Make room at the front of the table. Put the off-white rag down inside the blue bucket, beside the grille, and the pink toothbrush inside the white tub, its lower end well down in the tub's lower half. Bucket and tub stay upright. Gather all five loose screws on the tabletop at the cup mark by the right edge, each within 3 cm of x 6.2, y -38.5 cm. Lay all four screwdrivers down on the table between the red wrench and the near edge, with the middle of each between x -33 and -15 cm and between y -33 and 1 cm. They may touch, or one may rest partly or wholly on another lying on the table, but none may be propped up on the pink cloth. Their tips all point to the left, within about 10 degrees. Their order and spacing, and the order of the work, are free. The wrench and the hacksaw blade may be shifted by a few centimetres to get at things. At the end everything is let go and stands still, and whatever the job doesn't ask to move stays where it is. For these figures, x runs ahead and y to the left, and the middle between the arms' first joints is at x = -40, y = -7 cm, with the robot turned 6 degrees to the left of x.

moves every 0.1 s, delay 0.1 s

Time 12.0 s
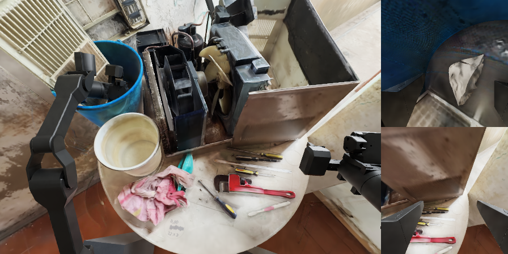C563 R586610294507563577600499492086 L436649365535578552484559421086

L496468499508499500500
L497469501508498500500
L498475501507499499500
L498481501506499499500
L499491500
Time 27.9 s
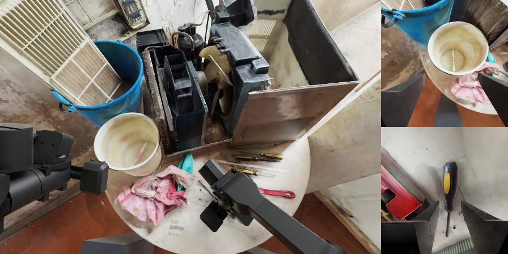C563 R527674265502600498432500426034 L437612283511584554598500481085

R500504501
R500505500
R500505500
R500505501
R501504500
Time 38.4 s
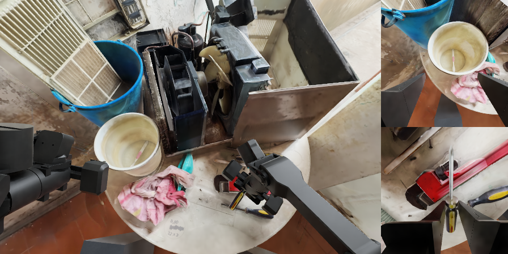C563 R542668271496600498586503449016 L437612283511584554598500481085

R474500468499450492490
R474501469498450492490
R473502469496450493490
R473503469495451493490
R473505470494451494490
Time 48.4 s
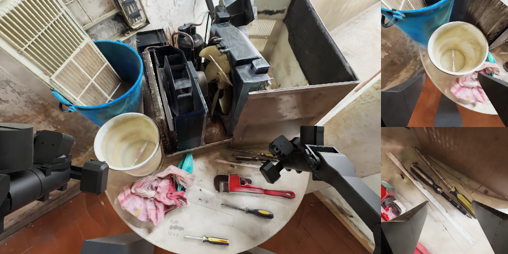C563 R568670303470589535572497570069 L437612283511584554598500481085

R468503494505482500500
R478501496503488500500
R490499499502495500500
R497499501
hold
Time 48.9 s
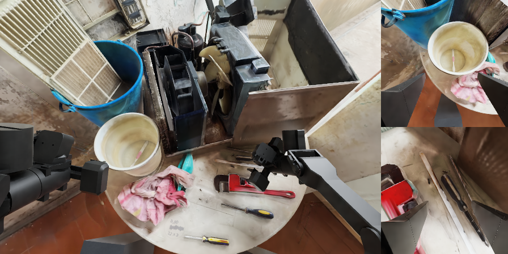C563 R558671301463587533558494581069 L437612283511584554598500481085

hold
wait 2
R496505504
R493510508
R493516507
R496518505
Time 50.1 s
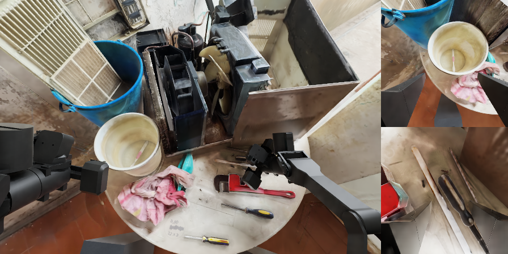C563 R556680303463587533559495580053 L437612283511584554598500481085

R499500498498500502492
R499500498498500502483
R500501498497500502493
R500502498497500502482
R499501498497500502494
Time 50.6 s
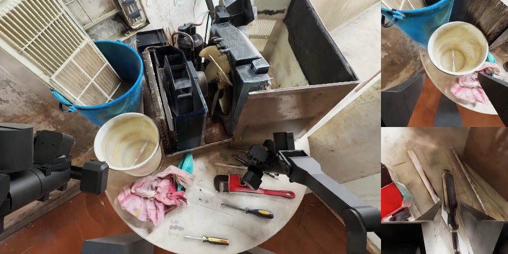C563 R555680302460587529559501581027 L437612283511584554598500481085

R499500499499500501473
R500500500500500500479
R500500500500500500483
R500500500500500500483
R500492498500500500483
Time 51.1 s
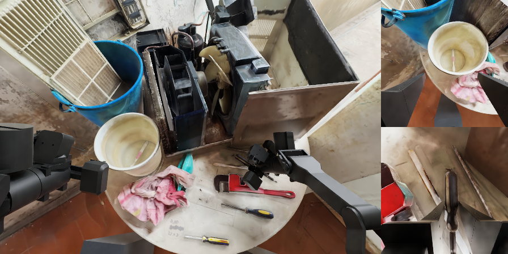C563 R555680302459587528559502581017 L437612283511584554598500481085

R499485496
R499478495
R499475494
R499479495
R499486497
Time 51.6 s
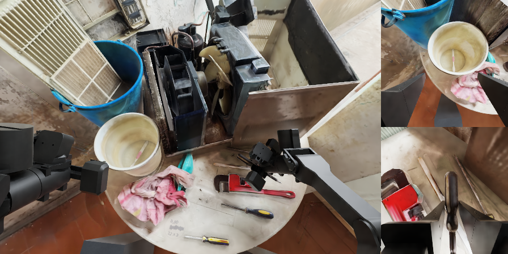C563 R555671300459587528559502581017 L437612283511584554598500481085

R500493499
R499498499
hold
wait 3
R498499495496507500490
R496497490492514499490
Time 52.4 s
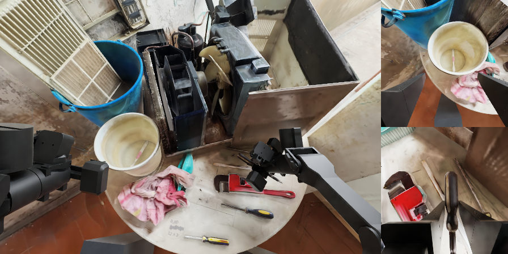C563 R554669299460587528561503579017 L437612283511584554598500481085

R492497479485526498490
R490496472482534498490
R488496467481541496490
R487497466481545495490
R487498464484548493490
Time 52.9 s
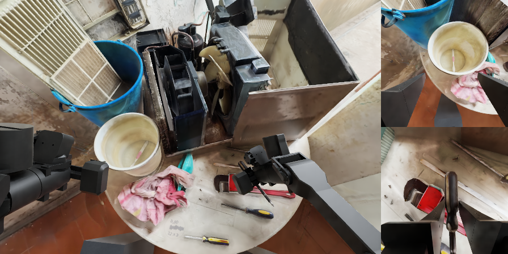C563 R549667285482597519595512528017 L437612283511584554598500481085

R488498465487549492490
R487499465490548491490
R487500465492549490490
R487502465496549488490
R487504466499549486490
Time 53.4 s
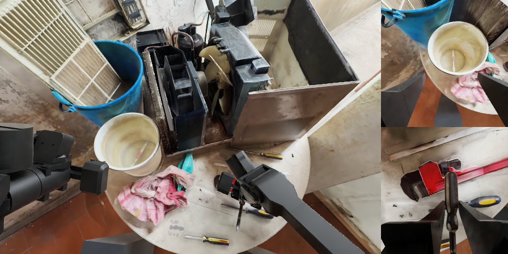C563 R543666267512599506583493445017 L437612283511584554598500481085

R488506466502549485490
R488508466504548484490
R488509467507546483490
R489510468509543483490
R490510474509535485490
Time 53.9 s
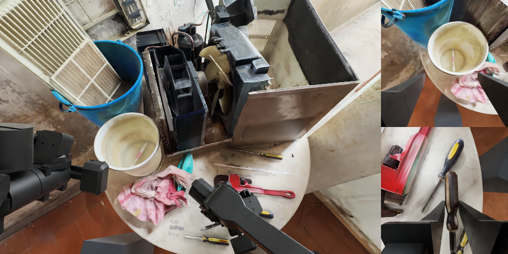C563 R537670250541591495514488402017 L437612283511584554598500481085

R492510478508529487490
R494514485506519491490
R496519490505513494490
R498520495502505497490
R499518499
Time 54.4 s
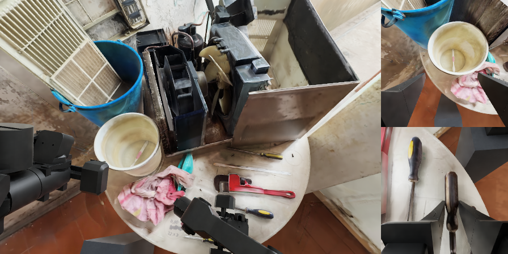C563 R534678243552585490481500402017 L437612283511584554598500481085

R500510500500500500514
R501503500500500500513
R501500500500500500512
hold
hold
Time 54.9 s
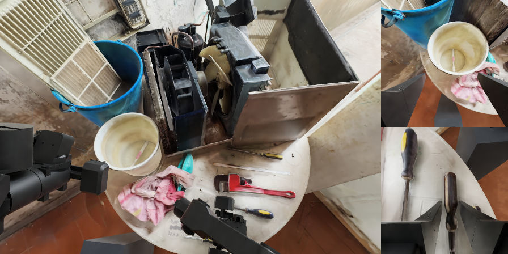C563 R534680243552585490481500402029 L437612283511584554598500481085

hold
hold
R500490500
R499480500
R504474507497493503540
R510473512494486506540
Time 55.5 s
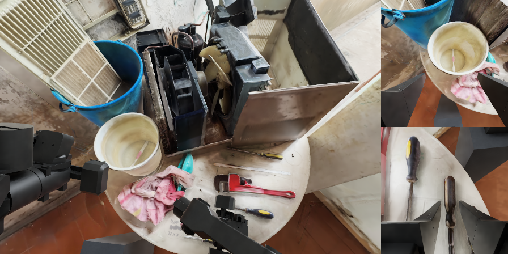C563 R535674244551585490483498401043 L437612283511584554598500481085

R519481522491474511540
R525489529490466515521
R530494534490459516506
R530494537491456516500
R531495537493454514500
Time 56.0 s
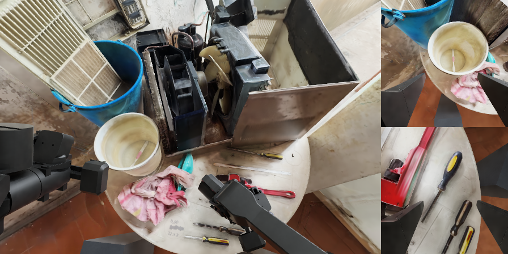C563 R547668259532595498544484412086 L437612283511584554598500481085

R531496537496453514500
R531498537499452513500
R531499537500452512500
R530501537503452510500
R530501538506453509500
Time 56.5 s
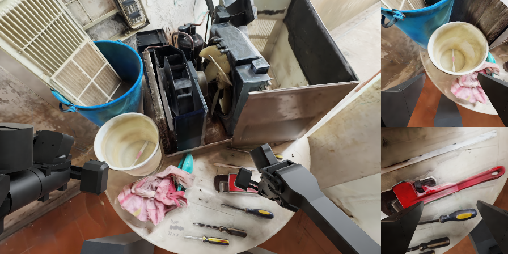C563 R563667277505599509596497474086 L437612283511584554598500481085

R530502538509452508500
R531503538511453507500
R530504536513455506500
R528504534514458504500
R522504528513466503500
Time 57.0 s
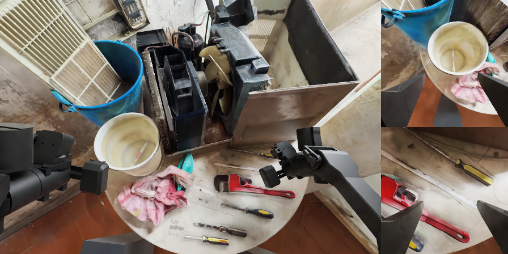C563 R577669296479596520585508551086 L437612283511584554598500481085

R518503524512472502500
R513503517509481502500
R509502512506487501500
R504501506503494500500
R502500502
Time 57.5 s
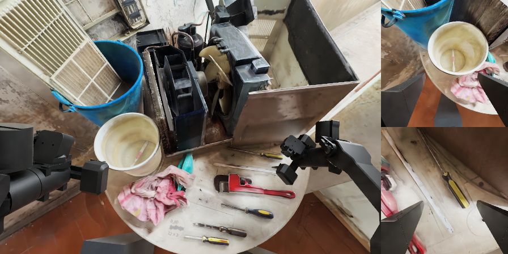C563 R583671303468592524565503576086 L437612283511584554598500481085

hold
hold
R498507503500499500500
R494513506500498500500
R495518506
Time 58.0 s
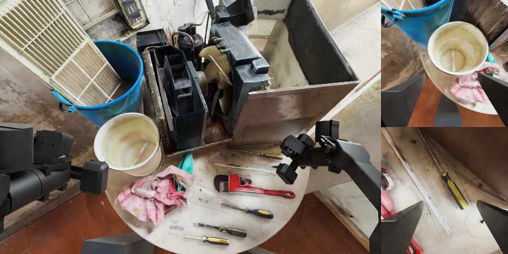C563 R582673305468592524564502577086 L437612283511584554598500481085

R497519504500499500500
R499517502
R499514501
R499508497499496500487
R499503495499491500487
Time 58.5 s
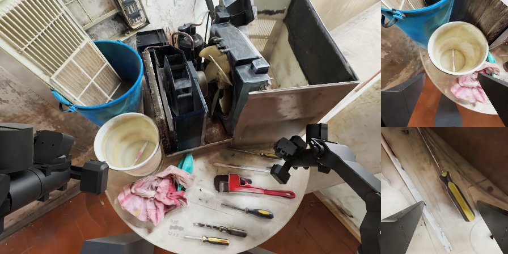C563 R581681305467592523563503578074 L437612283511584554598500481085

R499500494500489500485
R498500495501489500489
R499500494500490500482
R499500494500490500494
R499500494500489500480
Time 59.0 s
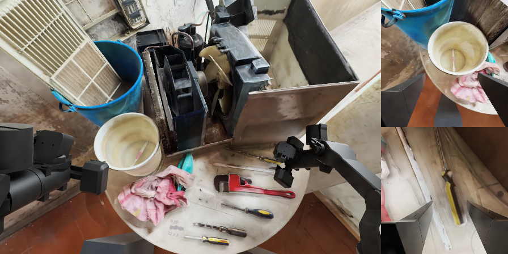C563 R580680302463592516547503588040 L437612283511584554598500481085

R499500494500489500493
R499500494500489500480
R499500494500490501494
R500500497500494501473
R500500499500498500481
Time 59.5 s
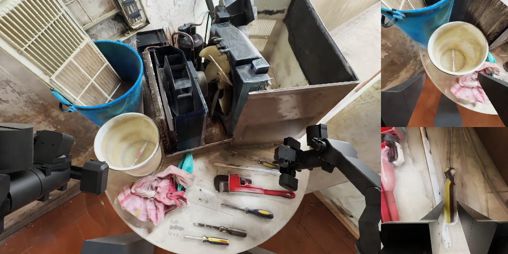C563 R580680299460591510530503595017 L437612283511584554598500481085

R500500500500500500484
R500501500500500500485
R500493498500500500485
R499486496
R499478494
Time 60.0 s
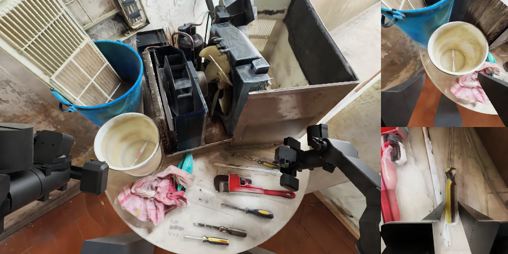C563 R580678299460591510531503595016 L437612283511584554598500481085

R499475494
R499479496
R499485497
R500493499
R500497500
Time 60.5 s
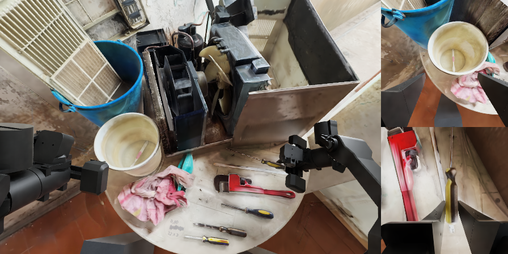C563 R579669296460591510531504595016 L437612283511584554598500481085

hold
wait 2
R495499493
R491498485500498500490
R482495471500497500490
R477494462500496500490
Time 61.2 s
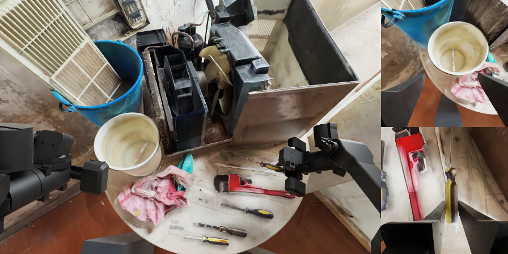C563 R576668290460591509529503596016 L437612283511584554598500481085

R470495454500495500490
R469497450500495500490
R467502448500495500490
R468507448501495500490
R471512453501495500490
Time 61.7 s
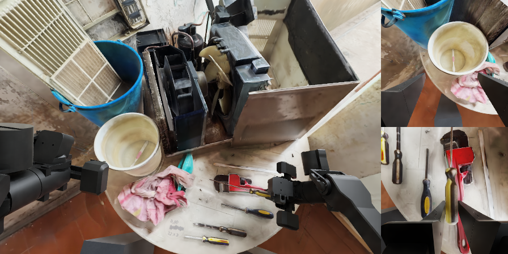C563 R561667265459591506520503598016 L437612283511584554598500481085

R474514457500495500490
R479514467500496500490
R484514475
R491517485
R495520492500499500490
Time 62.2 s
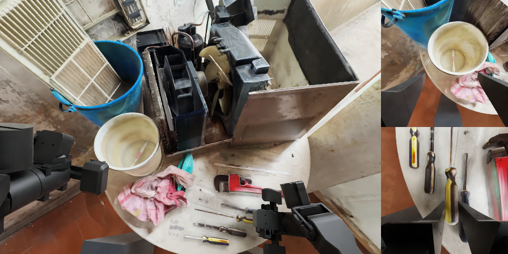C563 R551674249459591504515503599016 L437612283511584554598500481085

R498518498
R500516500
R500508500500500500514
R500502500500500500513
R500500500500500500512
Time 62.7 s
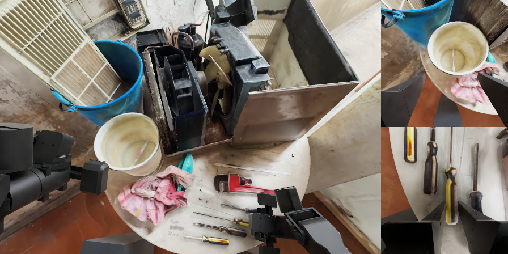C563 R551680249459591504514502599032 L437612283511584554598500481085

hold
hold
hold
hold
R499491501
R499482501500501500500
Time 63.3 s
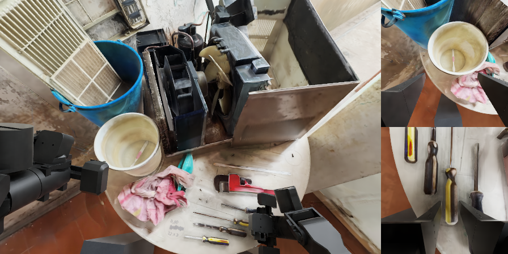C563 R551679249459591504514502599027 L437612283511584554598500481085

R488479506499509498492
R478481511497516496492
R462485519496528494500
R453488523496536494500
R448494524497539495500
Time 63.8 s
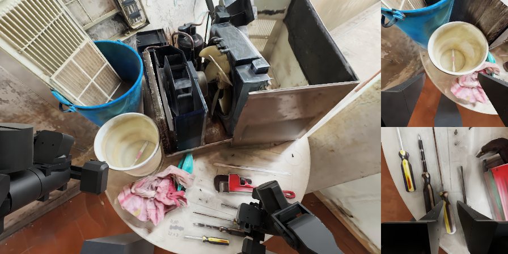C563 R537671255470595512548504588019 L437612283511584554598500481085

R451499525498538496500
R458504520499531497500
R465504517501526498500
R476503512501518499500
R484502508501512499500
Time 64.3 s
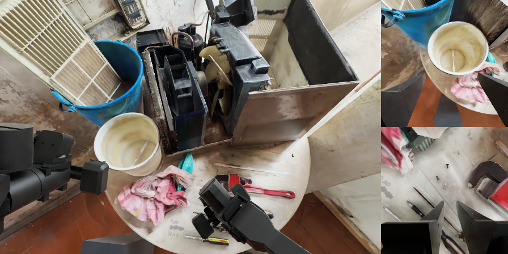C563 R518672264485596525585499553019 L437612283511584554598500481085

R493502504500506499500
R497501501
hold
hold
hold
